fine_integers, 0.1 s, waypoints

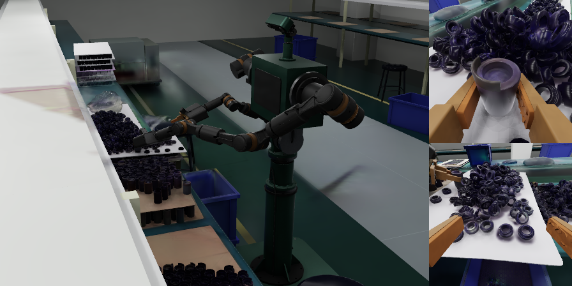R 352 -424 86, 93 1 -36, 0 -100 -3, 72. L 565 -278 60, 43 -79 -45, -89 -44 -8, 26. Camera 949 1737 802, -32 -88 -34, -94 35 0
35211,-42412,8621,-25768,266,-17605,7196,56462,-27765,5966,19361,-12677,12618,2569

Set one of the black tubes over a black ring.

35218,-42398,8630,-25780,258,-17576,7196,56456,-27598,4993,19363,-12717,12554,0
